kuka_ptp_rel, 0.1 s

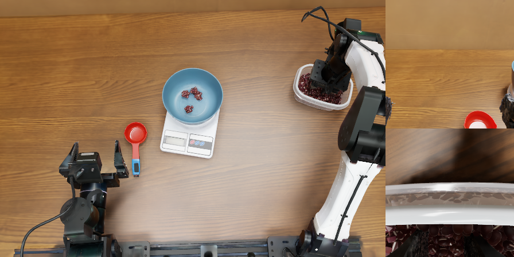R joints -13 134 108 -63 -2 10, 453 -349 39, 7 2 -100, -36 -93 -4, 26. L joints 3 2 1 -5 2 1, 245 256 186, 99 2 -11, 2 -100 -1, 94. Camera 26 31 913, 33 0 -94, -3 -100 -1

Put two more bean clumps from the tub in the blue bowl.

R: PTP_REL {A1 0.02, A2 -0.10, A3 -0.12, A4 0.29, A5 -0.01, A6 0.03}
R: GRIP(14.1)
